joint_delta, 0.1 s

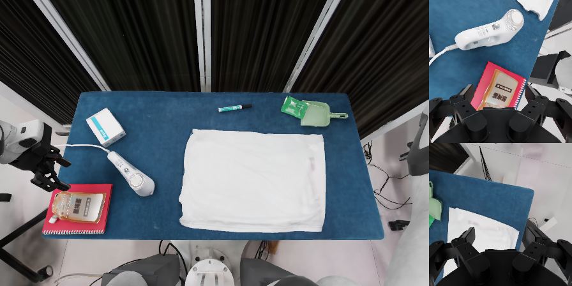R joints -91 -34 51 -139 28 114 -26, 350 -495 305, 0 0 -100, -97 -24 0, 85. L joints 12 -3 22 -140 -10 116 57, 334 440 179, -19 -34 -92, -85 -42 33, 85. Camera 189 -5 858, 38 1 -93, 5 -100 1

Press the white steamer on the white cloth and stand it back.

R500500500500500500500501 L471452468457550563554501
